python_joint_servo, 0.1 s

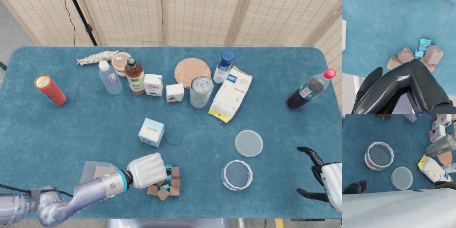R joints 7 -54 2 -104 -92 84 1, 329 -351 227, 33 56 -75, 88 10 46, 102, tips -16 72 136, -21 160 137, -27 79 86, -39 82 70, -56 79 65. L joints -60 -74 -6 -108 69 32 47, 317 55 95, -10 1 -99, 29 -96 -3, 55, tips 11 91 121, 28 137 140, 30 80 88, 41 83 68, 58 79 64. Camera 235 -11 846, 36 2 -93, 4 -100 0
right.servo_j([0.121, -0.941, 0.043, -1.813, -1.607, 1.460, 0.016])
right.gripper.move(0.102)
right.move_thumb(-0.016, 0.072, 0.136)
right.move_index(-0.021, 0.160, 0.137)
right.move_middle(-0.027, 0.079, 0.086)
right.move_ring(-0.039, 0.082, 0.070)
right.move_little(-0.056, 0.079, 0.065)
left.servo_j([-1.050, -1.295, -0.101, -1.879, 1.212, 0.550, 0.817])
left.gripper.move(0.055)
left.move_thumb(0.011, 0.091, 0.121)
left.move_index(0.028, 0.137, 0.140)
left.move_middle(0.030, 0.080, 0.088)
left.move_ring(0.041, 0.083, 0.068)
left.move_little(0.058, 0.079, 0.064)

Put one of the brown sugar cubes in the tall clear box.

left.servo_j([-1.155, -1.357, -0.123, -1.781, 1.229, 0.453, 0.765])
left.gripper.move(0.052)
left.move_thumb(0.011, 0.090, 0.122)
